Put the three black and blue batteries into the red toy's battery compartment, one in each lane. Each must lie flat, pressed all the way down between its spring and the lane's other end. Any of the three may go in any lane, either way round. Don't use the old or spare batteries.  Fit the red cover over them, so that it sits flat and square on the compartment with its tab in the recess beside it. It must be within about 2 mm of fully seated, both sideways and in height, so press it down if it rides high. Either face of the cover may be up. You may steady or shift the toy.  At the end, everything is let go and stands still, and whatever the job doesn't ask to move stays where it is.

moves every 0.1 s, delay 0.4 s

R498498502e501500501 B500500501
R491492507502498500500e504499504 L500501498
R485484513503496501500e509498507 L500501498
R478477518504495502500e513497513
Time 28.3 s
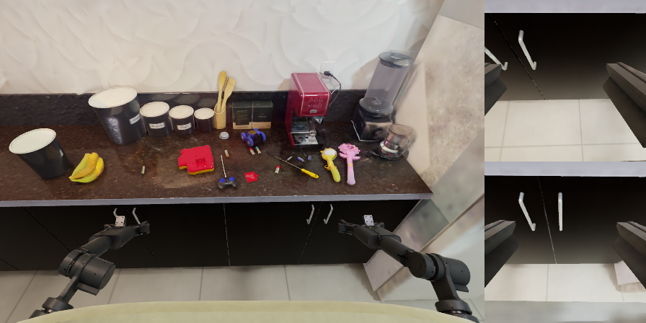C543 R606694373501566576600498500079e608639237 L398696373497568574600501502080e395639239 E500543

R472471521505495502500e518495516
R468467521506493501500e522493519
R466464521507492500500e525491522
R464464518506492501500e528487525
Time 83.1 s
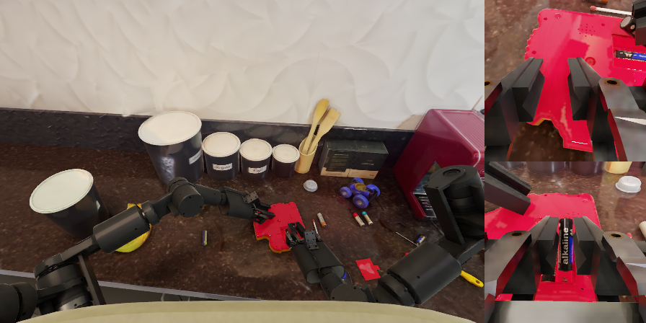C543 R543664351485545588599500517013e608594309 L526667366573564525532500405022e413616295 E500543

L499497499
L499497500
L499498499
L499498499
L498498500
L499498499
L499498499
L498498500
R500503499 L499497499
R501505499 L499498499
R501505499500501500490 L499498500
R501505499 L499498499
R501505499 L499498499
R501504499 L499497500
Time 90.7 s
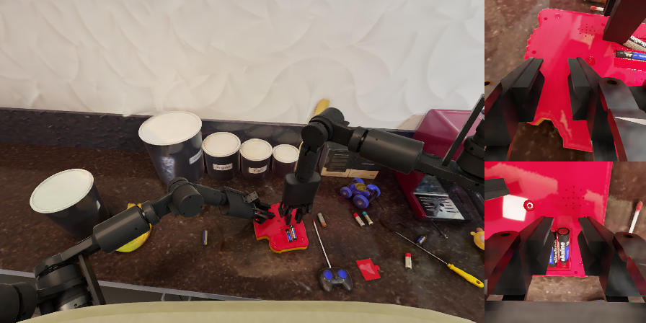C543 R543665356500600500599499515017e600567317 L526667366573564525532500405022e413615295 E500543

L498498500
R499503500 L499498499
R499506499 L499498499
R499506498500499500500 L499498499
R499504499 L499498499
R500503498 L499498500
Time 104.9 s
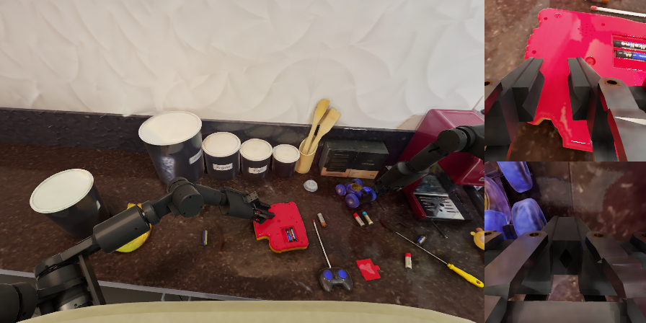C543 R628670389498595530600500506000e651574298 L526667366573564525532500405022e413615295 E500543

L499497499
L498498499
L498498499
L499498500
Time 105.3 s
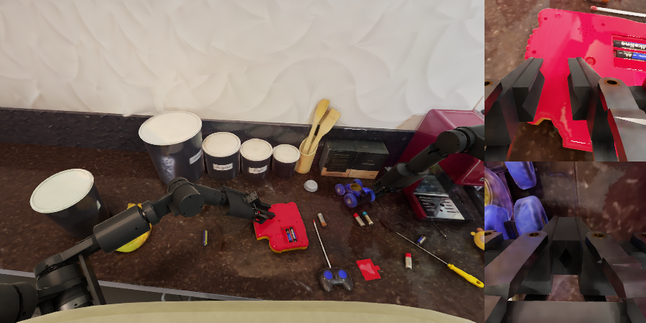C543 R627670388498595530600500506000e652573297 L526667366573564525532500405022e413615295 E500543

L499498499
L499498499
L499498499
L499498499
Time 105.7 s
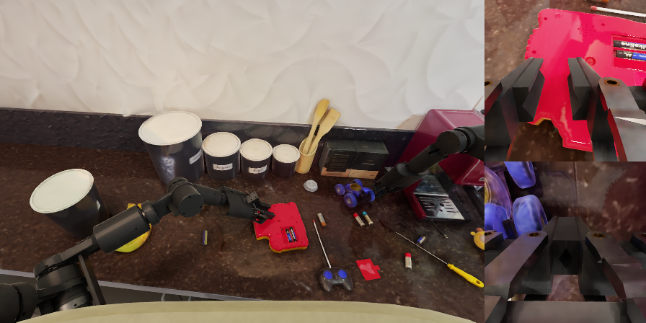C543 R627671388498595530600500506000e652573297 L526667366573564525532500405022e413615295 E500543

L499498499
L499497499
L499497500
L499498499
R504497498 L499498499
R509494496 L499498499
R511494496 L499498499
R511493496 L499497500
R509494497 L499498500
R504498499 L499498499
L499497499
L499498499
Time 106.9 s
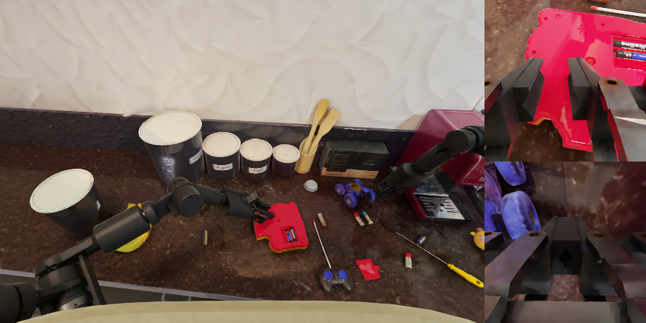C543 R630668386498595530600500506000e654572295 L526667366573564525532500405022e413615295 E500543

L498498499
L499497499
L499498499
L498498499
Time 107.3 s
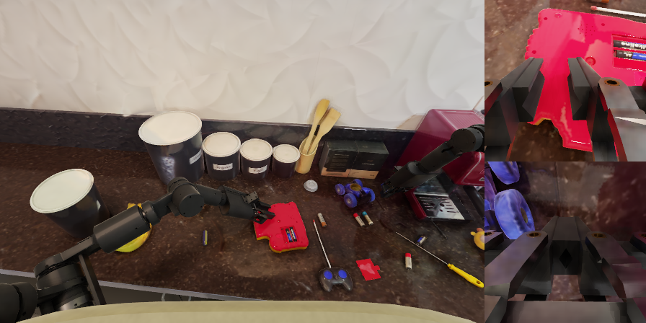C543 R632667386498595530600500506000e656571294 L526667366573564525532500405022e413615295 E500543

L499498499
L499498499
L499497500
L499498500
L499498499
L499498499
R502497495500500500536 L499498499
R503494490500500500536 L499497499
R503493489500500500530 L499498499
R503495491500500500510 L499498500
R503494491 L499497500
R503493490 L499498499
R504493490 L499498499
R503495491 L499497499
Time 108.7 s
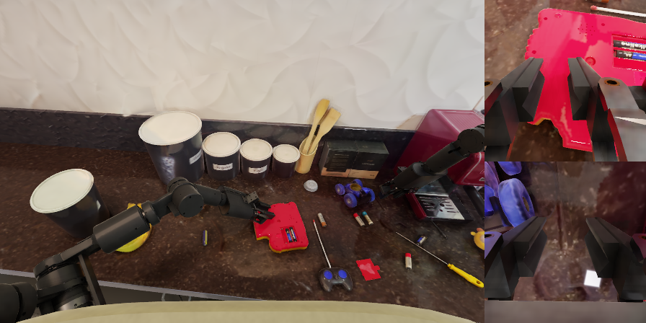C543 R633665382498595530600500506036e659570291 L526667366573564525532500405022e413615295 E500543

R502498495 L499498499
L499498499
L499498499
L498498500
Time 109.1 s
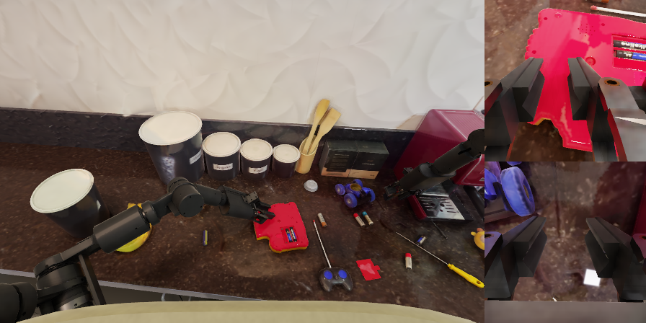C543 R634662378498595530600500507036e662568288 L526667366573564525532500405022e413615295 E500543

L499497500
L499498499
L499498499
L499497499
L498498499
L498498499
L499498499
L499498499
L499498500
R500501499500501500500e501501499 L499498500
R501502496500504501500e501501498 L499498499
R503502492499507501500e502500497 L499498499
R504503488498510500500e502500497 L499497499
R505504485497512500500e503500497 L499498499
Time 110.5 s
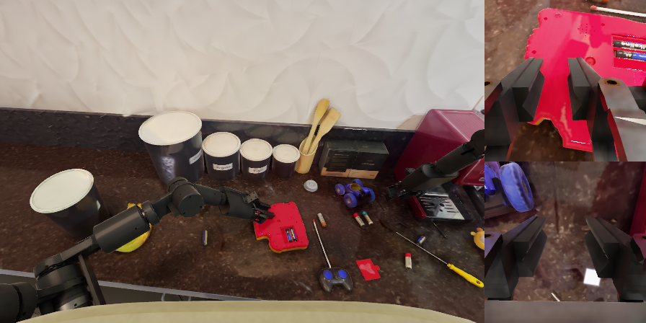C543 R634661377498595530600500506036e663567287 L526667366573564525532500405022e413615295 E500543

R506504482497514500500e504500495 L499498499
R508504480498517500500e505500494 L499497499
R509504479498518500500e505500493 L499498499
R510504478498519499500e505500493 L499498499
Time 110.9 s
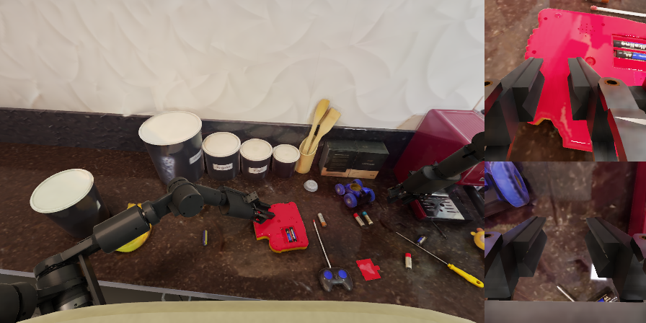C543 R635662374501596529600501493036e664567286 L526667366573564525532500405022e413615295 E500543

R510503477499519499500e505500493 L499498499
R510502478500519499500e505499492 L499498499
R511502478500519498500e504499493 L499497499
R511501480500519498500e504500494 L499497500
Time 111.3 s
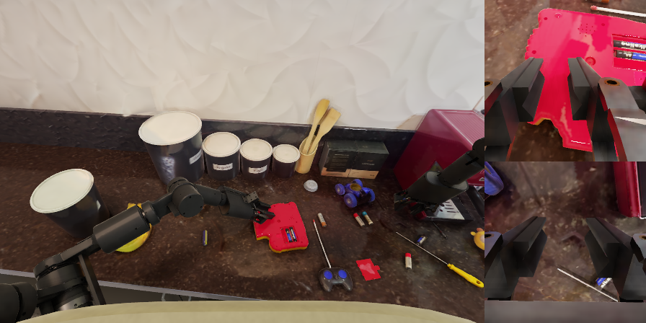C543 R639663365507597524594501467036e666567284 L526667366573564525532500405022e413615295 E500543

R510500482501518498500e504500494 L499498499
R509500484502515498500e504499493 L499498499
R509500486502513499500e504499494 L499498500
R507500488502511499500e503500495 L499498499
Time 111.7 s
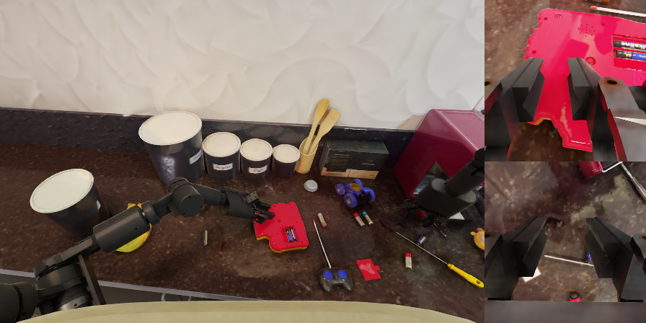C543 R643664355516597520580500440036e668566281 L526667366573564525532500405022e413615295 E500543

R505499492501508499500e501500497 L499498499
R503500496501505499500e500501499 L499498500
Re500501500 L499498499
L499497499
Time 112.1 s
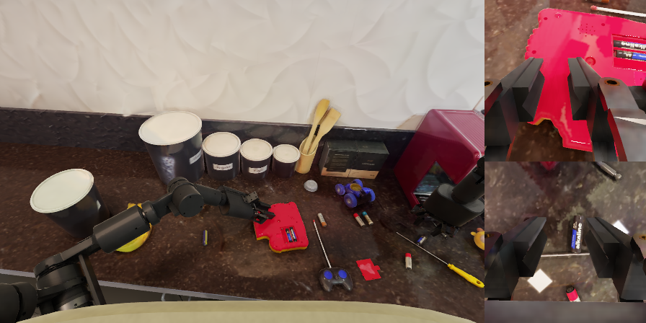C543 R647663349522596519564500423036e669566278 L526667366573564525532500405022e413615295 E500543

L498498499
L498498499
L499498499
L499498499
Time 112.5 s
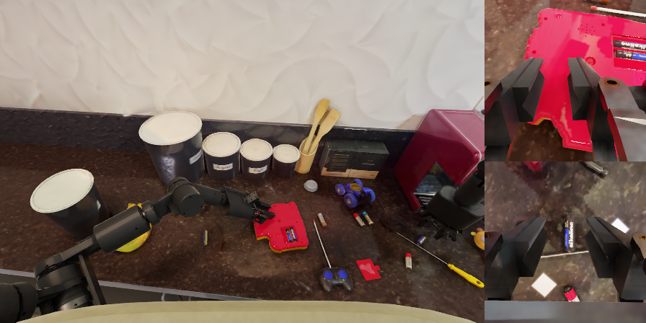C543 R648663347524595518559500419036e670566278 L526667366573564525532500405022e413615295 E500543

L499498499
L499497500
L499498499
L499498499
L499497500
L499498499
L499498499
L499497500
R502506500 L499498499
R504510501 L499498499
R504510501 L498498500
R503509501500499500500 L499497499
R503509501 L499497499
R503508501 L499498499
R502507501 L499498499
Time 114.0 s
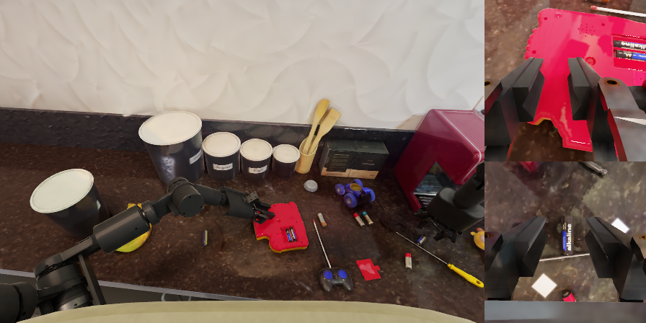C543 R649665347524595518558500419036e670566277 L526667366573564525532500405022e413615295 E500543

R502506501 L499498500
R502506501 L499498499
R501504500 L499498499
R500504500 L499498500
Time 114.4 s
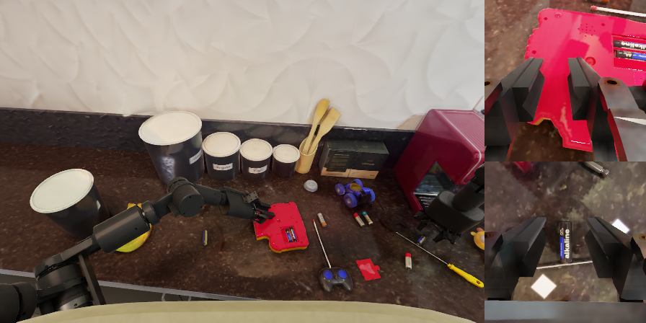C543 R651668347524595518559500419036e670567277 L526667366573564525532500405022e413615295 E500543

R500505501 L499497499
R501505501 L499497499
R501505500 L498498499
R501504500 L499498499
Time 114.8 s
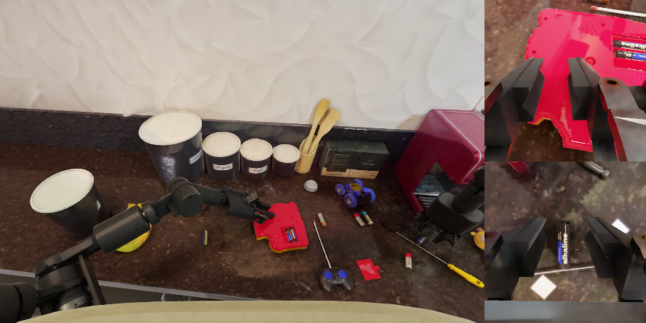C543 R652670348524595518558500419036e670568277 L526667366573564525532500405022e413615295 E500543

R501505501 L499498499
R500505501 L499498499
R500505500 L499498500
R501505501 L499498499
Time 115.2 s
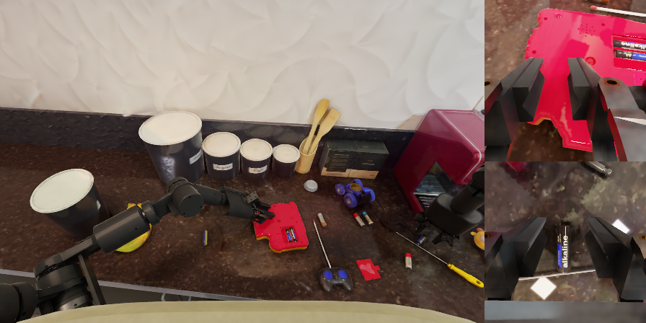C543 R652672348524595518558500419036e670569277 L526667366573564525532500405022e413615295 E500543

R501505501 L499498499
R501505500 L499498499
R500503500 L499497499
L498498500
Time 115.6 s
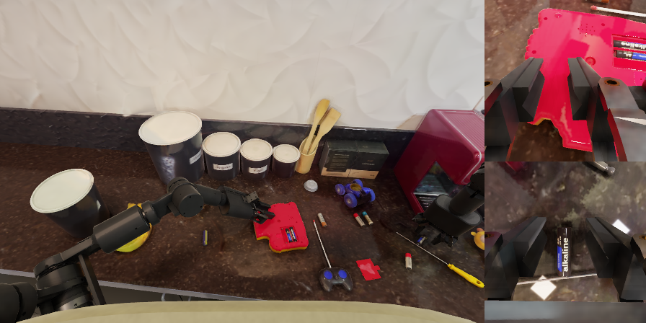C543 R653674348524595518558500419036e669569278 L526667366573564525532500405022e413615295 E500543

L499498499
L499497499
L499498500
L499498499
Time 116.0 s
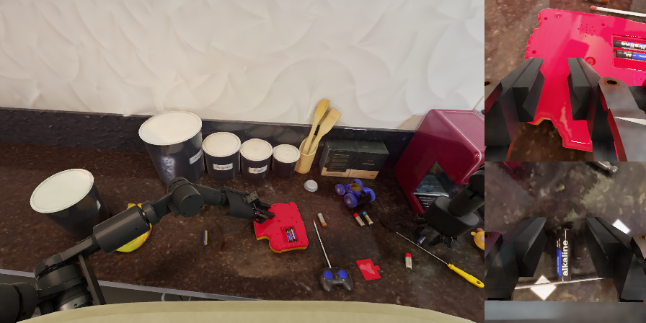C543 R653675348524595518558500419036e669570278 L526667366573564525532500405022e413615295 E500543

L499497499
L499498499
L499498499
L499498500
L498498499
L499498499
L499498499
R500501500500499500465 L499497499
R500500500500499500465 L499497500
R500500500500500500477 L499498499
R500501500500500500489 L499498499
R500501500500500500489 L498498500
R501501500500500500489 L499498499
L499498499
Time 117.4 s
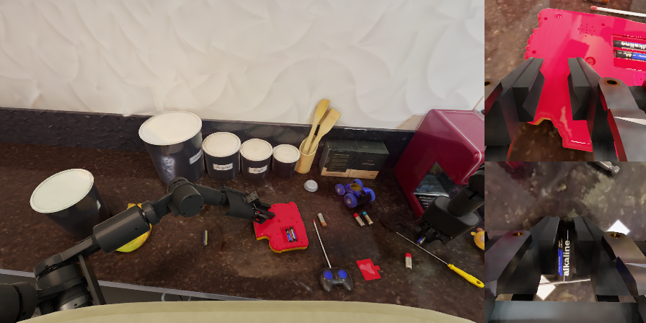C543 R653675349524595518559500419012e669570278 L526667366573564525532500405022e413615295 E500543

L499497499
L499498499
L499498499
R498495499 L499497499
R497489498 L499498499
R497487498 L499498500
R498487498500501500490 L499498500
R498490499 L499498499
R498490499 L499497499
R497488498 L499497499
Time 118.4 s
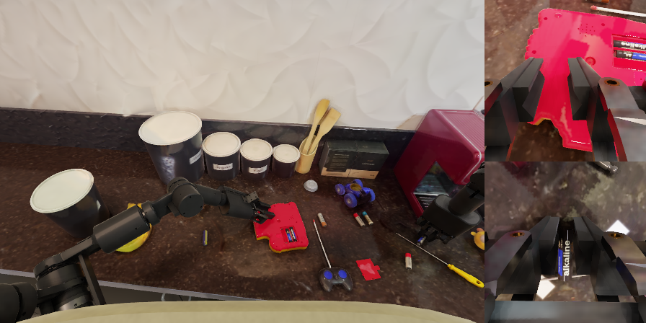C543 R652673348524595518560500420012e669569278 L526667366573564525532500405022e413615295 E500543

R497487498 L499498499
R497487498 L499498499
R498492499 L499498499
R499498499 L499498499
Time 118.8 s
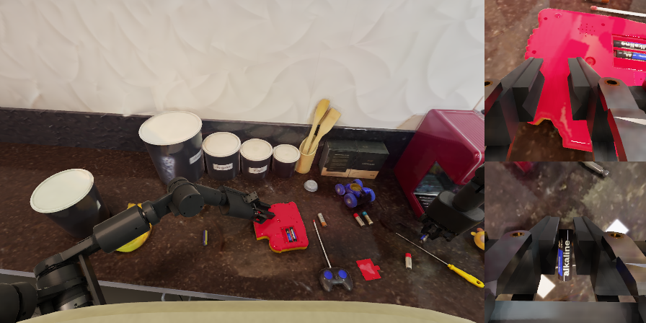C543 R651668347524595518559500420012e670567277 L526667366573564525532500405022e413615295 E500543

L499497499
L498498499
L499498499
L499498499
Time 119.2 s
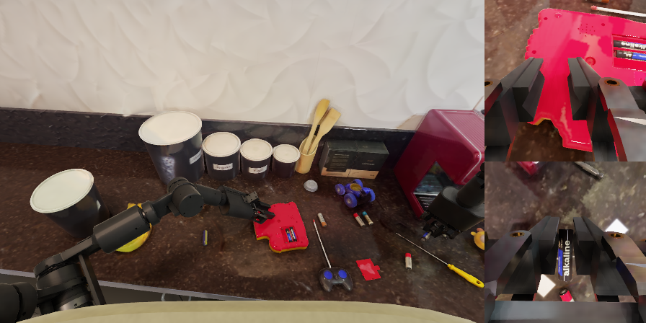C543 R650663346524595518559500420012e670565277 L526667366573564525532500405022e413615295 E500543

L499498500
L499497499
L499498499
L499498499
L499498499
L499498500
L499497499
L499498499
L499498499
L499497499
R486500504501495499490e496503506 L499498500
R450498512502482497490e485508523 L499498499
R410494518504468494490e471513540 L499497499
R384486518507461493490e458515550 L499498499
R379479511510460495490e453514548 L499498499
R392477503511465497490e456511538 L499497499
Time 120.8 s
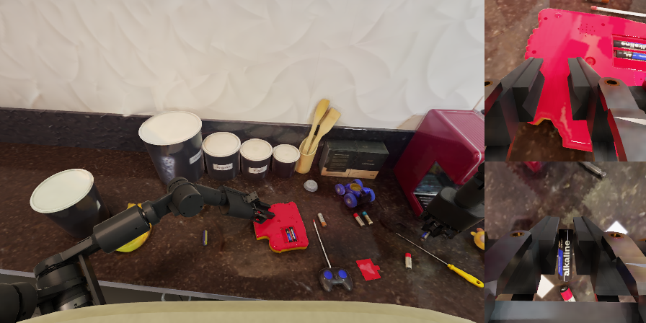C543 R645663347525595520564500423012e668566279 L526667366573564525532500405022e413615295 E500543

R430484498508478498490e469508523 L499498499
R472494498503492500490e487504509 L499498499
R496499499 L499498499
R500501500 L499498500
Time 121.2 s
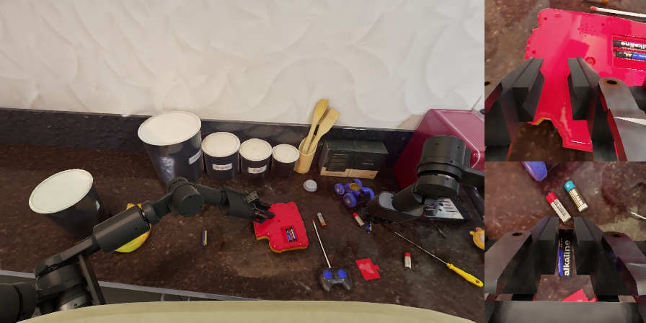C543 R597655353514589543595500469012e653571297 L526667366573564525533500405022e413615295 E500543

L499497499
L499497499
L498498500
L499498499
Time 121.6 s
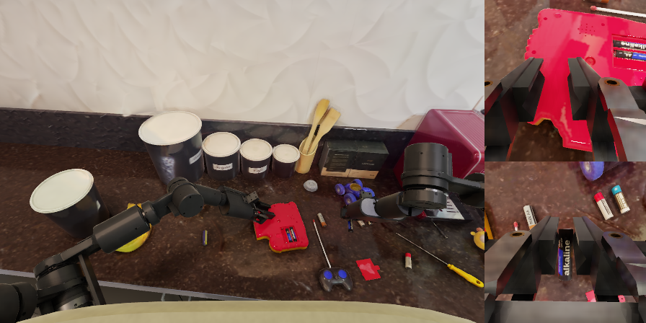C543 R585652352509587549598500481012e646573302 L526667366573564525532500405022e413615295 E500543

L499498499
L498498500
L499498499
L499498499
L499498499
L499497499
L498498500
R491504502502498499490e493505504 L499498499
R467511507505492498490e475515513 L499497499
R436517509508486498490e454527519 L499498500
R412517505511482499490e438534520 L499498499
R402512498513481500490e434534514 L499497499
R408504492512483502490e439529507 L499498499
R440499492508490503490e462518501 L499498499
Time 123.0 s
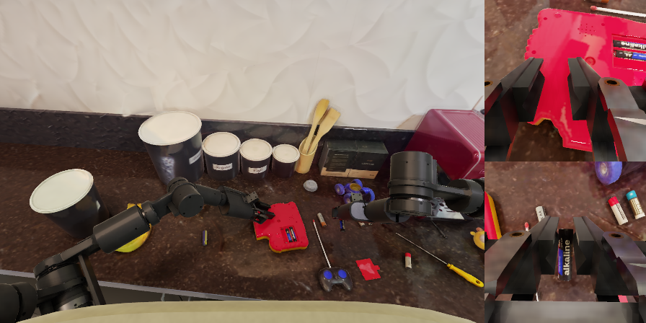C543 R576655355507584554599499488013e639577305 L526667366573564525532500405022e413615295 E500543

R475499495503496502490e484507500 L499497499
R495500499 L499498499
L499498500
L499497500
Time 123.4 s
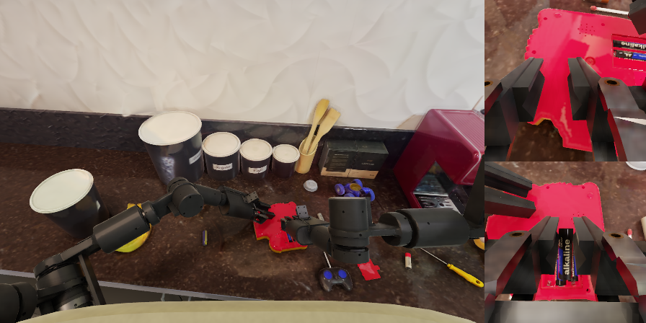C543 R538659353490574567599500514013e615589310 L526667366573564525532500405022e413615295 E500543

L499498499
L499498499
L499497499
L498498499
L498498500
L499498500
L499498499
L499497499
L499498499
L499498499
L499497499
R501503500 L499498499
R502505500 L499498500
R501505500 L499498500
R501505501 L499498499
R501505501e498496502 L498497499
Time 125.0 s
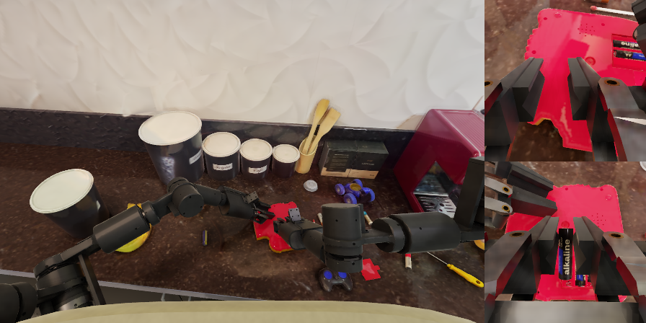C543 R534659352488572568599501516013e612590310 L526667366573564525532500405022e413615295 E500543

R501505500e497495503 L498498499
R501504500 L499498499
R501505500500501499490 L499497500
R501505501 L499498500
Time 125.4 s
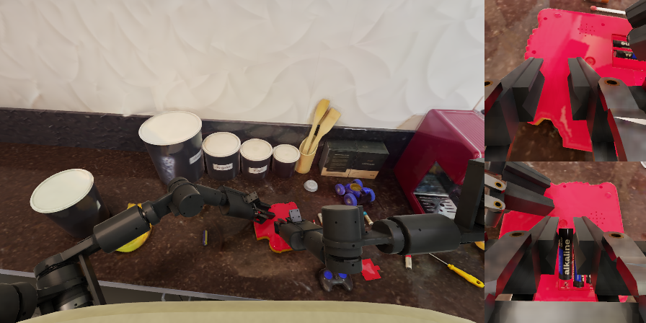C543 R535661353489572568599501516013e613591310 L526667366573564525532500405022e413615295 E500543

R501505500 L499498499
R501505500 L499498499
R501504500 L499498499
R500502500e501495502 L498497500
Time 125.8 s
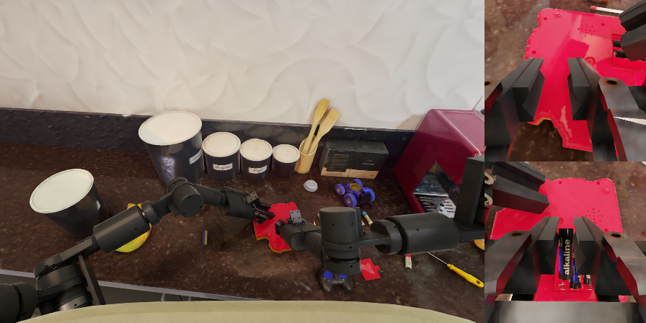C543 R536663353490572568599500515013e612590310 L526667366573564525532500405022e413615295 E500543

Re500495503 L499497500
L499498499
L499498499
L499498499
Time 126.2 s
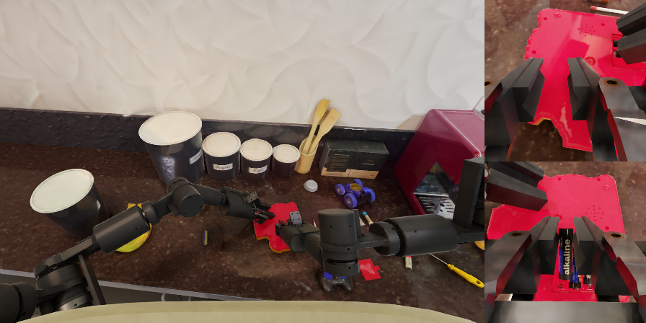C543 R536664353490572568599500514013e612590310 L526667366573564525532500405022e413615295 E500543

L498498499
L499498499
L499498499
L498498500
L499497500
L499498499
L499498499
L499498499
R500502499 L499498499
R499504499 L499498500
R498504498 L499497500
R498504498499499500490 L499497499
R499504498 L498498499
R499504498 L498498499
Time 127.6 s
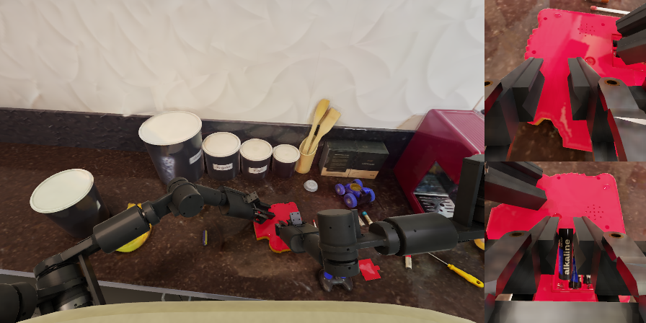C543 R536664353490572568599500514013e612589310 L526667366573564525532500405022e413615295 E500543

R498504498 L499498499
R499503499e499497502 L499498499
Re500496502 L499498500
L499498500
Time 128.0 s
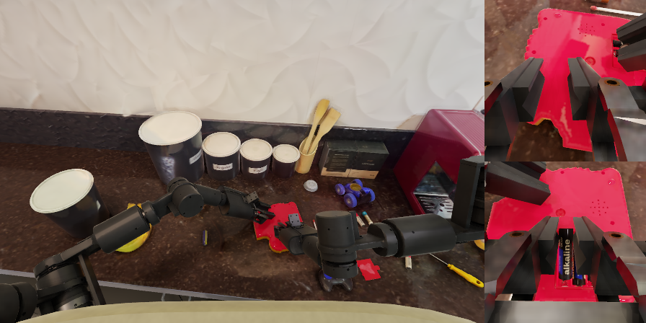C543 R535666352490573568599500515013e612590310 L526667366573564525532500405022e413615295 E500543

L499497499
L499497499
L498498499
L499498499
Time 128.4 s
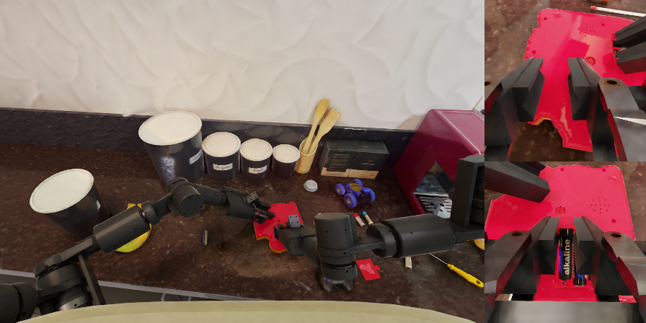C543 R535667352490573568599500515013e611590310 L526667366573564525532500405022e413615295 E500543

L499498499
L499497500
L499498500
L499498499
L499498499
L499498499
R500501500500500501514 L499497500
R500500500501500501511 L498498500
R500500500501500500510 L499498499
L499497499
L498498499
L499498500
L499498500
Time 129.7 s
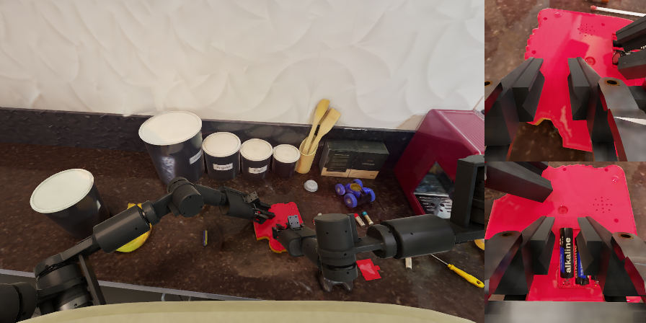C543 R535667352489573568599501516021e611590310 L526667366573564525532500405022e413615295 E500543

L499498499
L499498499
R501499501492500498500 L498498500
R502497501485500497500 L498498499
R501496501484501498500 L499497499
R500498501484501498500 L499497500
R499499500484500498500 L499498499
R498499500484500498500 L499498499
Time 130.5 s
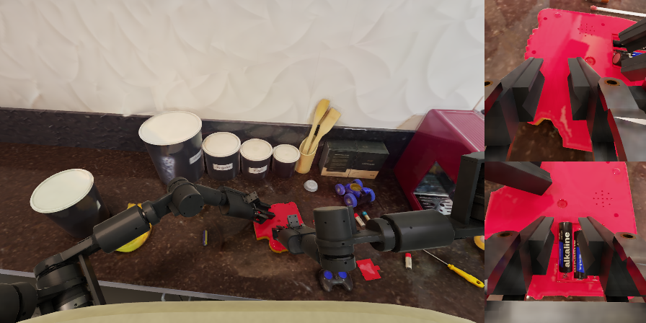C543 R535667351491578562599499516022e611587311 L526667366573564525532500405022e413615295 E500543

R498499501484501498500 L499497499
R499499502484501498500 L499498499
R498499502485501499500 L499498500
R499500503485501499500 L499498500
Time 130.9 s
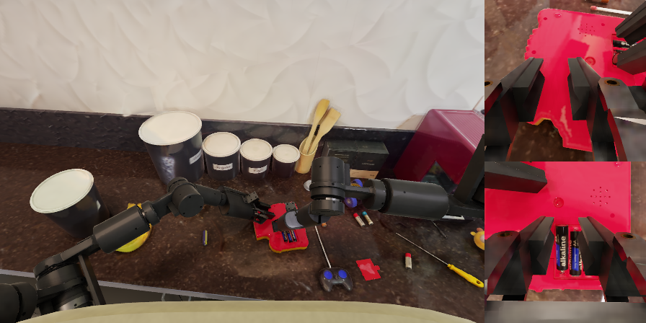C543 R536666352494590544599499516022e611581314 L526667366573564525532500405022e413615295 E500543

R500500502490501499500 L499498499
R500500502492501499500 L499498499
R499500503489500498500 L499498499
R499499503489501498500 L499497499
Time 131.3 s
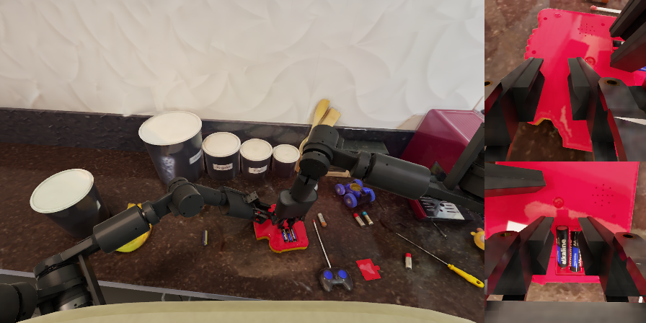C543 R536666353497598522599499516022e605578315 L526667366573564525532500405022e413615295 E500543

R499499501495501499500 L498497500
L498498499
L499498499
L499498499
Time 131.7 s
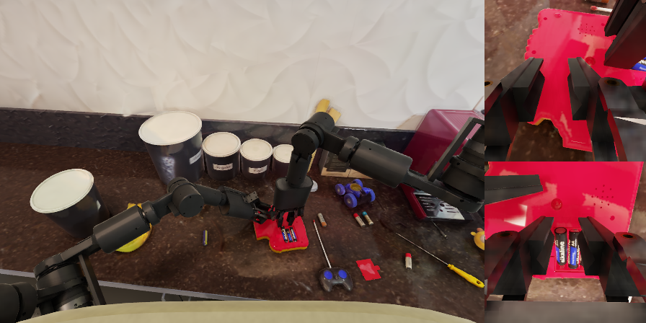C543 R536665354500600503599499516022e597576316 L526667366573564525532500405022e413615295 E500543

L499498499
L499498500
L499498499
L499498499
L499497500
L499497499
L498498499
L499498500
L499498499
R500501500500500500478 L499497499
R500501500500500500478 L499498500
R500501500500500500488 L498498499
L499497499
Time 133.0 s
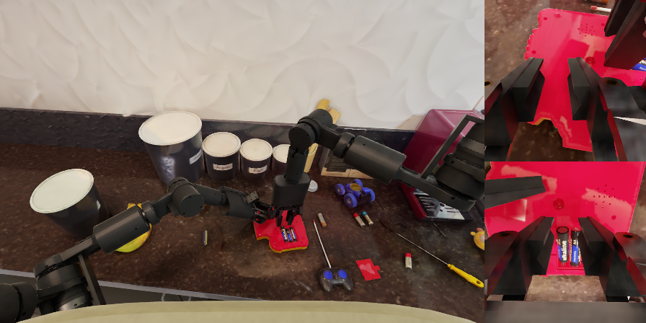C543 R535665354500600501599499516022e593575316 L526667366573564525532500405022e413615295 E500543

L499498499
L499498499
R499503500 L499498500
R499506499 L499498499
